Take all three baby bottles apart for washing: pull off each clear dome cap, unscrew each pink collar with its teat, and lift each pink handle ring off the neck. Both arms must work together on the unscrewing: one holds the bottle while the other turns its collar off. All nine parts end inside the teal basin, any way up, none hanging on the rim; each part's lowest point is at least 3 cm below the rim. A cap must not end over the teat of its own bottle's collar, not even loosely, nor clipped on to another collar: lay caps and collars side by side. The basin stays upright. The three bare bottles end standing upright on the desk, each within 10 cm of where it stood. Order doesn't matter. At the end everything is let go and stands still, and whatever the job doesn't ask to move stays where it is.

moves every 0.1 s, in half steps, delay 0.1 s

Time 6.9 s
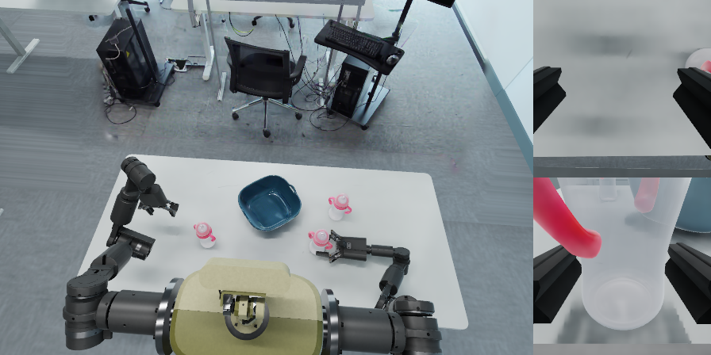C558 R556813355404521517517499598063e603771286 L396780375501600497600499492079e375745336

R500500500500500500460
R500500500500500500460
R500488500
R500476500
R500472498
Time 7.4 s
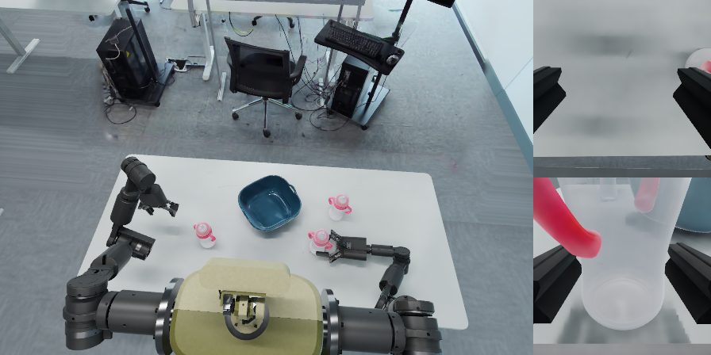C558 R556812355404522517517499599063e603771286 L396780375501600497600499492079e375745336

R500472500
R500484500
R500496500
hold
hold
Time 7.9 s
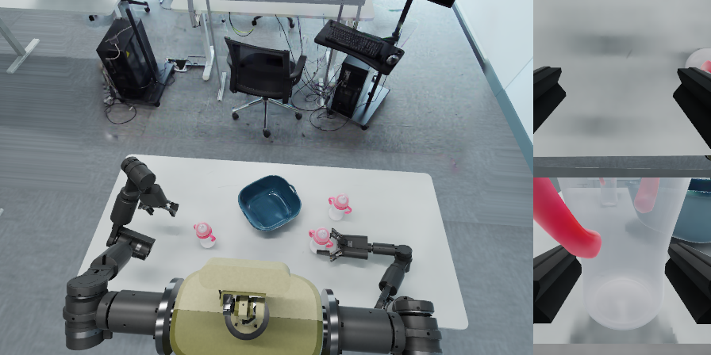C558 R556808355404522517517499599063e601771285 L396780375501600497600499492079e375745336

R490500497498496498490e496500502
R467502490493486488490e489496513
R445504484486474475490e480494526
R435506483483470461490e473488536
R441504488486470451490e467486541
R454500499490476447490e465482545
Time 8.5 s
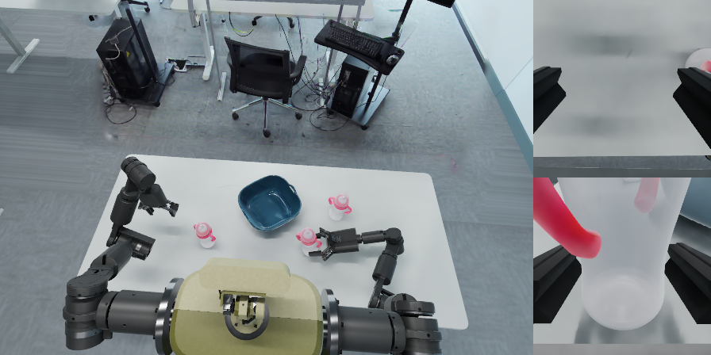C558 R545809352410543497501509600063e597770290 L396780375501600497600499492079e375745336

R471496514496486444490e467482543
R484488523504494450490e470482534
R490482527507500461490e476486526
R497488518506502475490e485492515
R499494508503500490490e494496504
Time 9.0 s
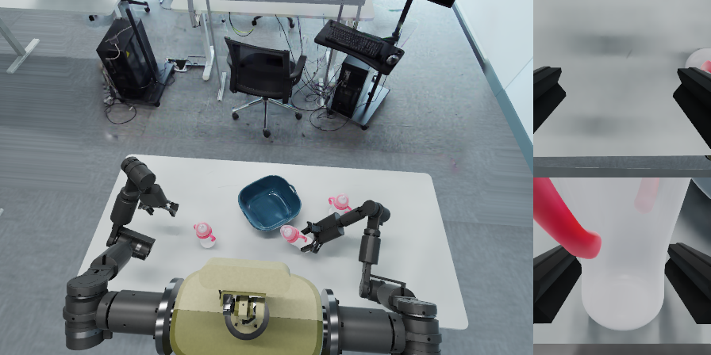C558 R539807356436576490498511599063e590766299 L396780375501600497600499492079e375745336

hold
hold
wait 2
L512502503502504498500e504500500
L545508513504512494500e512502503
L588514524507524487500e525502506
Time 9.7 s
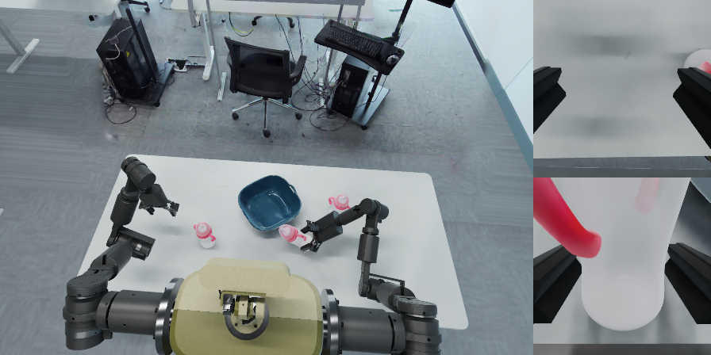C558 R539807357439578491498510599063e589765300 L397781376502600498600498492079e375745336

L632516528509536479500e535502509
L672516526512544475500e545502511
L702512513514550471500e553504510
L722504498514552467500e559502510
L731494477515552465500e561500508
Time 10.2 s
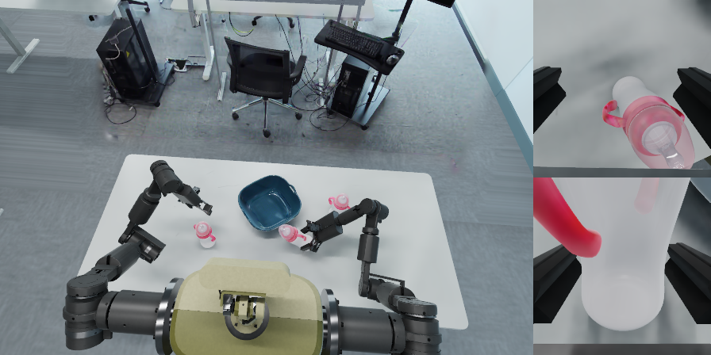C558 R539807357439578491498510599063e589765300 L440785382524597504586480453079e386746338

L731484457515552463500e563500505
L721474444513550465500e563496505
L702468431514546467500e560494504
L675464427512538469500e550496500
L639466432508530473500e542496499
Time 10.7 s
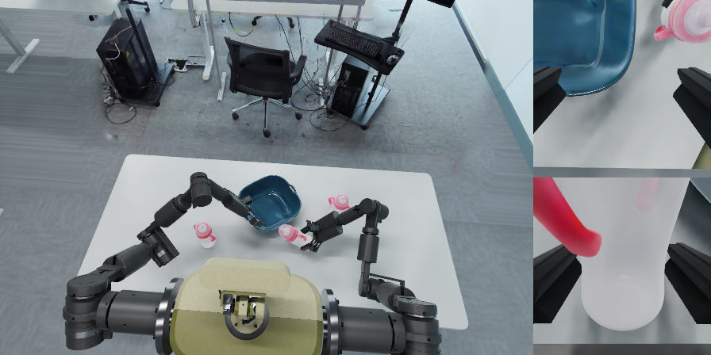C558 R539807357439578491498510599063e589765300 L493780371552585499551468420079e400745339

L600472447507522479500e532496498
L558484468505514488500e520498499
L521494486502506496500e508498499
L504498498
hold
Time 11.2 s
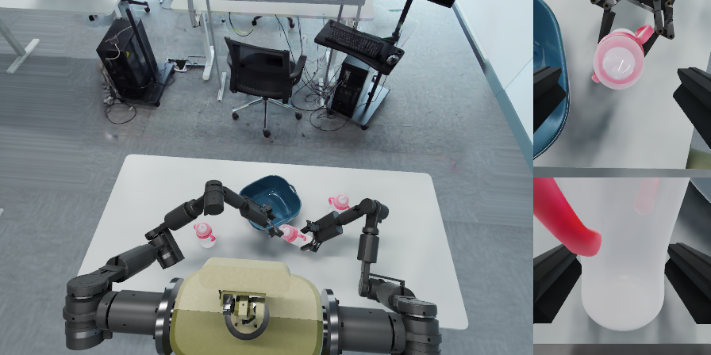C558 R539807357439578491498510599063e589765300 L515774359564577493530466411079e407745339

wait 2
L508510499
L514520501498500498500
L518522499
L518522499498500496500
L518520499
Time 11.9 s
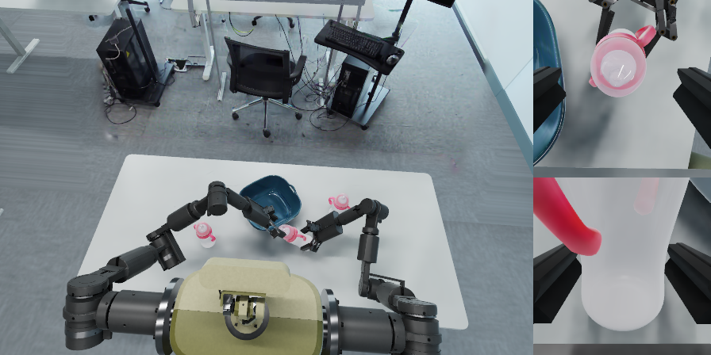C558 R539807357439578491498510599063e589765300 L518778359565576491530465411079e408746338

L516522497e502500500
L518520499e504498502
L518522499
L518520497
L518520497
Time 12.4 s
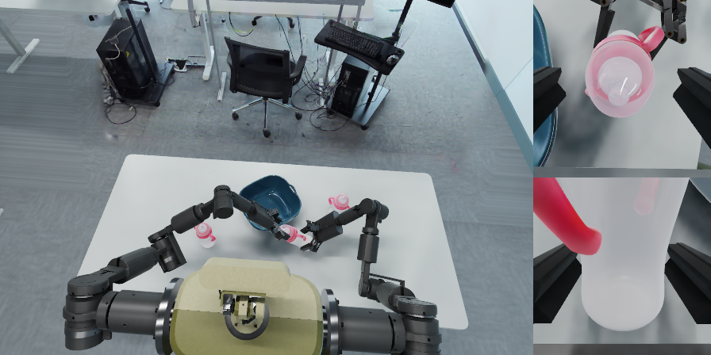C558 R539807357439578491498510599063e589765300 L523783359565575491530464412079e410747336

L514516497
L510512499
L506504500500500500460
L502500500500500500460
L500500500500500500460
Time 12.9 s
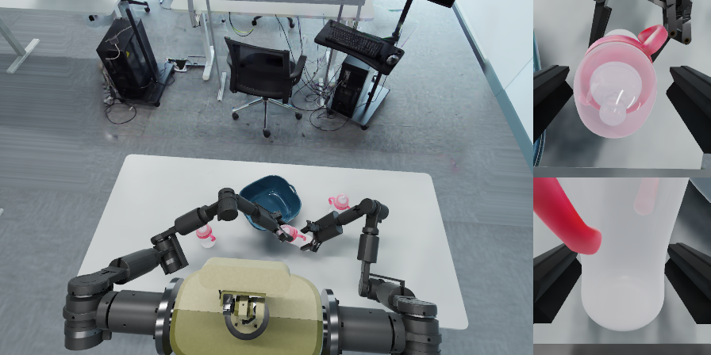C558 R539807357439578491498510599063e589765300 L526787358565575491530464412071e412748335

L500500498500500500460
L500500498500502500460
L500500500500502500460
L492490501
L484484501
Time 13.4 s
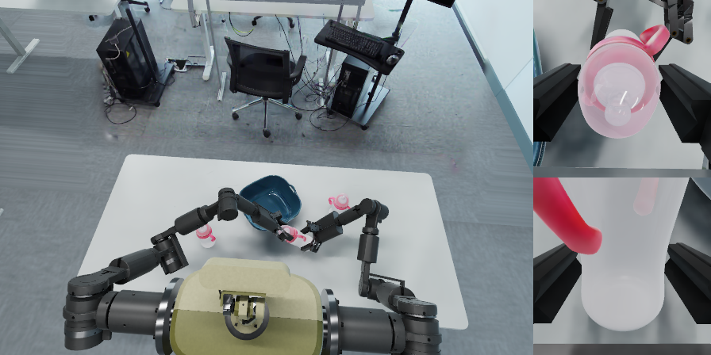C558 R539807356439578490498511599063e589765300 L525786358565575491529464411057e411747335

L482480503
L482478503
L482478503
L482480503
L480480501
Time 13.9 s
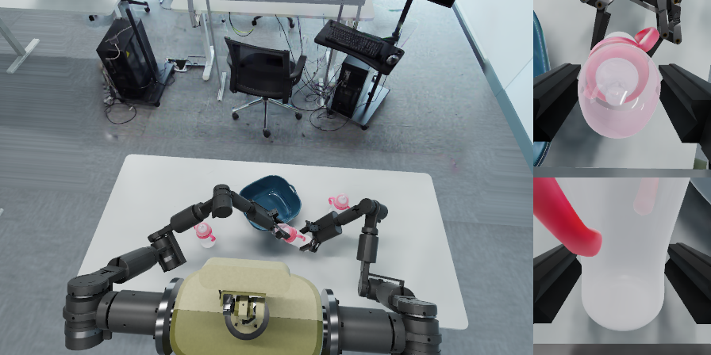C558 R538806356438578490498511599063e589765300 L522782358565575490528464411057e409746337

L480478501
L482478503
L482480505
L480480503
L480478503
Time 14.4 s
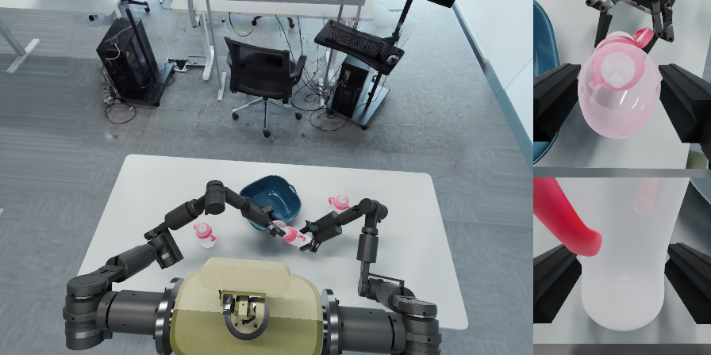C558 R538806356438578490498511599063e589765300 L517776359565575490528464411057e406745339

L482478503
L482480503
L480480503
L480480503
L480480503
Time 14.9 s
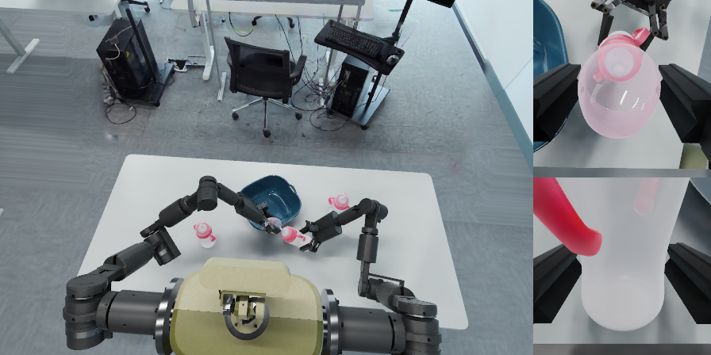C558 R538806356438578490498511599063e589765300 L512771360565575490528464411057e403743341

L482478503e481484513
L490488503e485486511
L496496500
hold
hold
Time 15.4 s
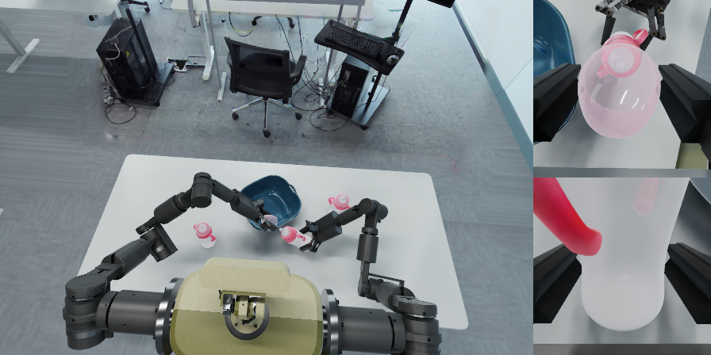C558 R538806356438578490498511599063e589765300 L509766361565575491529464411057e400741343

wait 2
L507504508e502502498
L520518525504500496490e506506496
L536536548507500489490e507514489
L545556569509498487490e513520485
L546576583511496487490e519522481
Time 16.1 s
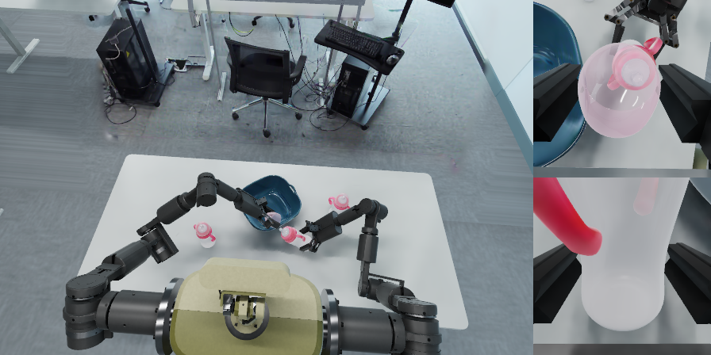C558 R538806356438578490498511599063e589765300 L513772368569572493527466410057e401742341

L541596591517496489490e520524478
L529612592520496493490e522522478
L514620583522496496490e522522478
L499618570522498500490e520520478
L490610553520498505490e519516481
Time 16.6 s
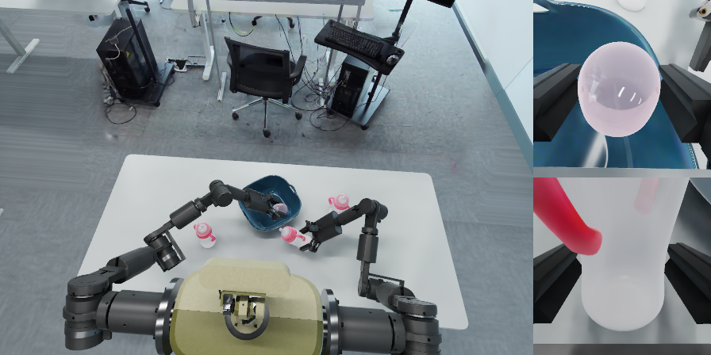C558 R538806356438578490498511599063e589765300 L521796389574567506526480406057e406748336

L489586537514498505490e513512485
L493552519510500503490e509508491
L498518506e502504496
hold
hold
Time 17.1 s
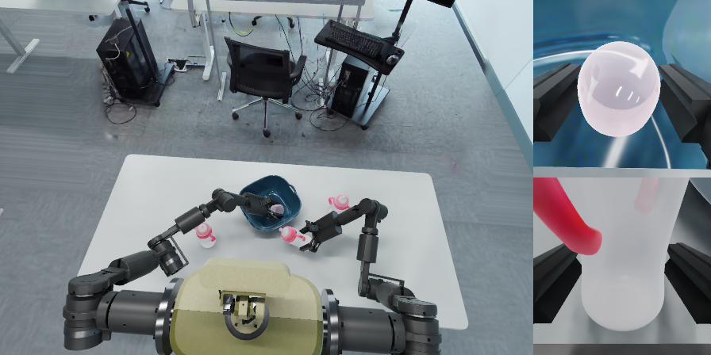C558 R538806356438578490498511599063e589765300 L518815398571568515528492404057e409750333

hold
hold
L504506502500500500508
L510510501
L512510501
L510506501
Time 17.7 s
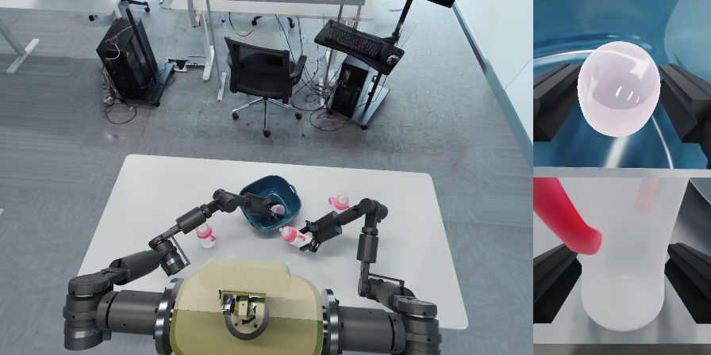C558 R538806356438578490498511599063e589765300 L520817398571568515527492404057e410750333

L504502502500500498514e493488515
L500500500500500500510e485488517
L488492499500500500508
L482484497
L478482498
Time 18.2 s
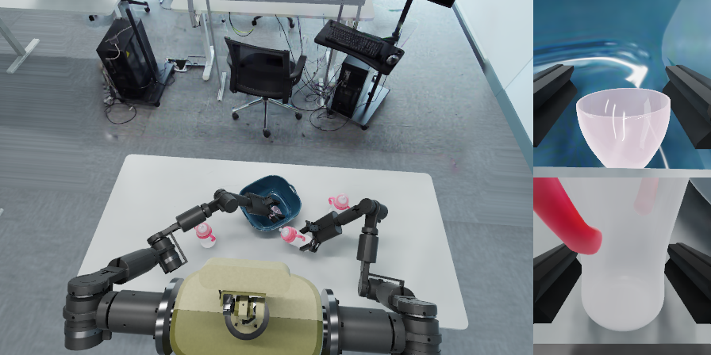C558 R538806356438578490498511599063e589765300 L520815398572567515527492404066e408748335

L478482496
L486492497
L496500500
hold
hold
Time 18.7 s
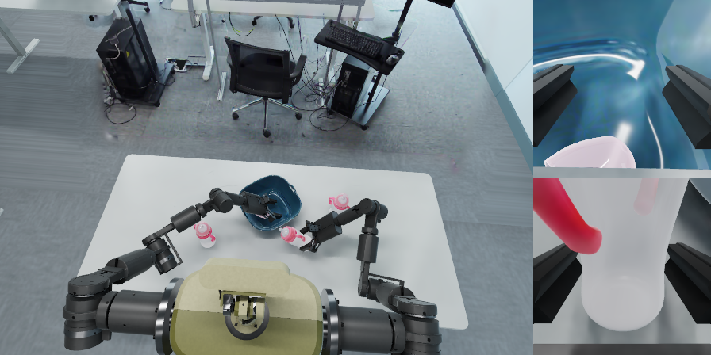C558 R538806356438578490498511599063e589765300 L517812397572567515527492404066e404749335

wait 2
L502492496502504502500e500498502
L509474483510516503500e498494506
L516452469522532502500e495490510
L519432455532544504500e493486513
L518420443539554507500e495482516
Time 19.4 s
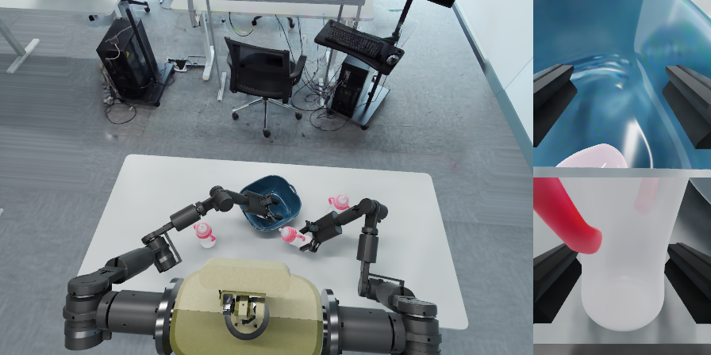C558 R538806356438578490498511599063e589765300 L519805392573567510510504401066e403748337

L513412429545562507500e495478518
L504414419547566507500e493478519
L494422416549568508500e493478519
L486430419547566507500e493478519
L479442425543560507500e493480517
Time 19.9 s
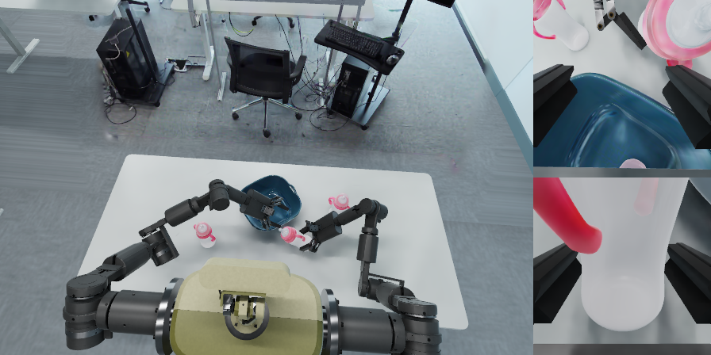C558 R538806356438578490498511599063e589765300 L521784372571571496453543423066e402743341

L475456436536550505500e493482513
L478468451528538504500e495488510
L486484473516522503500e498492506
L495494490506508502500e500496502
hold
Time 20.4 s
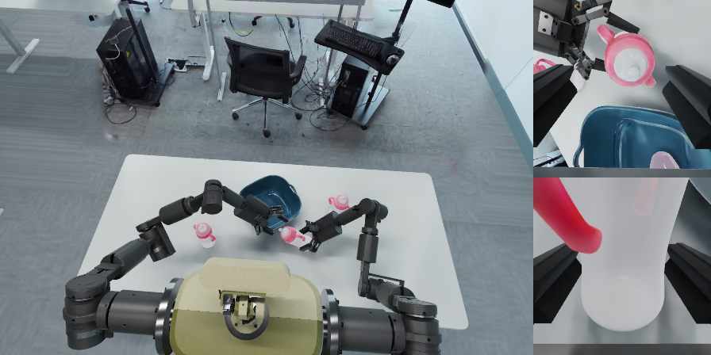C558 R538806356438578490498511599063e589765300 L516775360566575491430557457066e400740344

hold
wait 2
L502510498500500500511
L506520496502500498511
L510524493502498498510e514536473
L510526493502498500505e522538468
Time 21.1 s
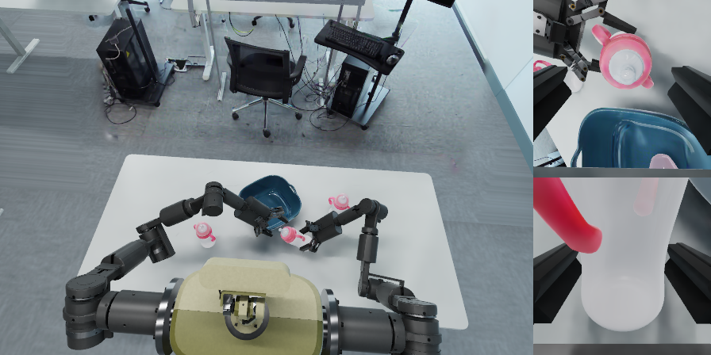C558 R538806356438578490498511599063e589765300 L516778359566575492430557457074e401741342

L514524493
L514522495
L516520497
L518520497e522520478
L518520497e524520476
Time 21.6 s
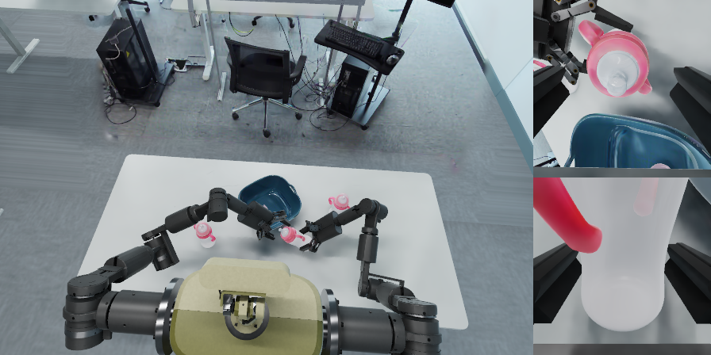C558 R538806356438578490498511599063e589765300 L520783358566575493430557458075e404747338

L518520497
L518518499
L520518497
L516516497
L510512499
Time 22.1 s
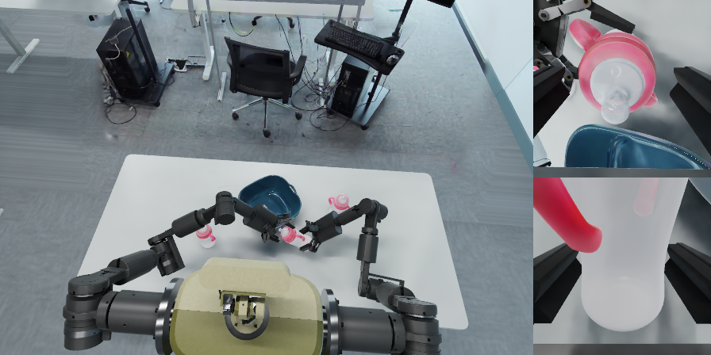C558 R538806356438578490498511599063e589765300 L524788358566575493430557457075e409749334

L504506500500500500460
L502500500500500500460e505508492
L502498500500500498460e505506492
L500500498500500500460
L498502500500500500460
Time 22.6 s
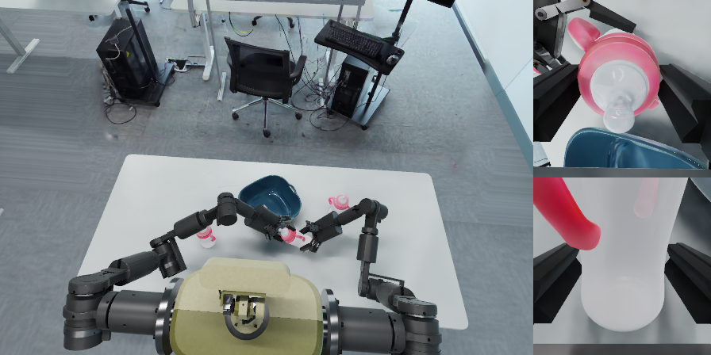C558 R538807356439578490498511599063e589765300 L525789358566575493430558458058e410750333

L500500500500500500460
L500500498468464504490
L500500500436428507490
L500500498424416508490
L500500498428420507490
